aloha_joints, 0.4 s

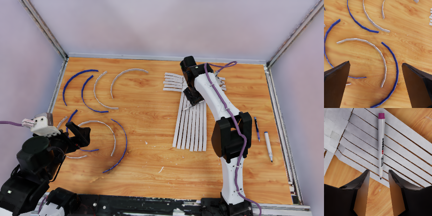R joints 18 132 118 -72 18 79, 441 -180 73, 15 -27 -95, -88 -48 -1, 31. L joints -16 34 39 -32 -16 -27, 240 265 211, 89 2 -46, 17 -94 28, 87. Camera 49 -48 855, 41 1 -91, 2 -100 0
[-0.287, 0.601, 0.676, -0.561, -0.275, -0.465, 1.00, 0.312, 2.296, 2.052, -1.255, 0.312, 1.372, 0.35]

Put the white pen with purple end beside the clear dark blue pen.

[-0.287, 0.601, 0.676, -0.561, -0.275, -0.465, 1.00, 0.324, 2.303, 2.078, -1.291, 0.345, 1.388, 0.36]
